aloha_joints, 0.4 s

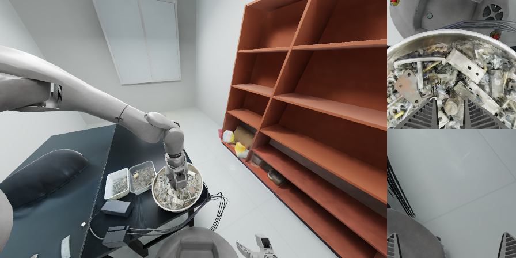R joints -105 -2 6 -117 1 -32 5, 203 -283 -177, 50 -2 -87, 0 -100 2, 119. L joints -63 40 133 -131 -5 13 -57, 352 96 122, 0 -1 -100, -34 94 0, 31. Base. Camera 49 23 675, 84 1 -54, 1 -100 0
[-1.104, 0.701, 2.313, -2.294, -0.079, 0.233, -0.997, 0.26, -1.829, -0.038, 0.107, -2.041, 0.025, -0.564, 0.079, 0.99, 0.000, 0.000, 0.000]

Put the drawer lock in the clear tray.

[-1.095, 0.697, 2.317, -2.289, -0.075, 0.236, -0.990, 0.27, -1.829, -0.038, 0.107, -2.041, 0.025, -0.564, 0.079, 0.99, 0.000, 0.000, 0.001]
